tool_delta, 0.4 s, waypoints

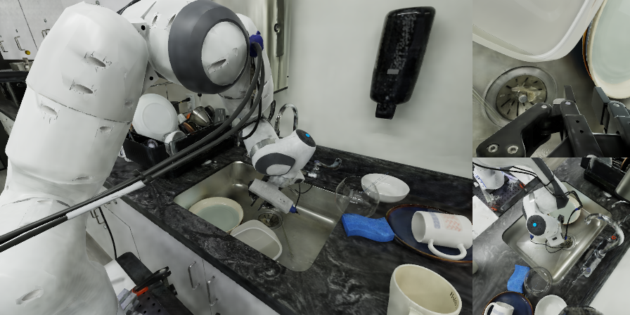R 50 542 695, -38 88 29, -81 -46 35, 25. Camera 498, -2 44 90, 100 5 0

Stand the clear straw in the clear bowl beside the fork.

R503467408499485596499
